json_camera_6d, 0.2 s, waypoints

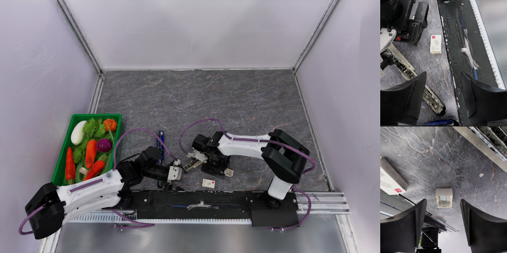R 148 192 951, 8 50 86, 34 -83 44, 62. L -25 219 865, 91 31 29, -17 88 -43, 62. Camera 954, -2 -48 -87
{"right": {"position": [0.148, 0.192, 0.951], "rotation": [-0.935, -0.261, 0.241, 0.345, -0.828, 0.443], "gripper": 0.062}, "left": {"position": [-0.025, 0.219, 0.865], "rotation": [0.391, -0.346, -0.853, -0.167, 0.885, -0.435], "gripper": 0.062}}

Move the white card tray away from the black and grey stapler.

{"right": {"position": [0.147, 0.194, 0.958], "rotation": [-0.932, -0.245, 0.266, 0.345, -0.822, 0.452], "gripper": 0.062}, "left": {"position": [-0.025, 0.219, 0.865], "rotation": [0.390, -0.345, -0.853, -0.167, 0.885, -0.435], "gripper": 0.062}}
